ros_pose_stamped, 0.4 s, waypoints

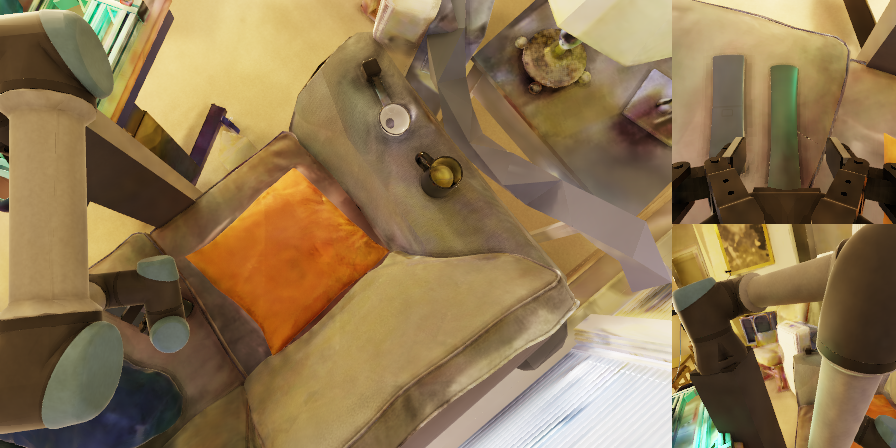R 294 -141 166, -46 -22 -86, -37 93 -4, 64. Camera 571 236 1350, -13 10 -99, 61 79 0
pose: {position: {x: 0.2939, y: -0.1407, z: 0.1662}, orientation: {x: 0.179, y: -0.948, z: 0.067, w: 0.256}}
gripper: {position: 0.0642}

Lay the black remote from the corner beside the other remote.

pose: {position: {x: 0.2962, y: -0.1411, z: 0.1673}, orientation: {x: 0.178, y: -0.948, z: 0.067, w: 0.255}}
gripper: {position: 0.0641}
